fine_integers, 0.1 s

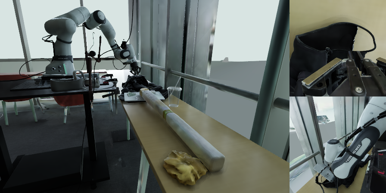R 634 361 100, 29 5 -96, 95 9 29, 12. Camera 258 -1316 372, 25 93 -28, 96 -26 0
63427,36083,10031,19686,21815,3458,1230

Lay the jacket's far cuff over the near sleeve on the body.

64951,35106,13491,17587,23968,3483,1585
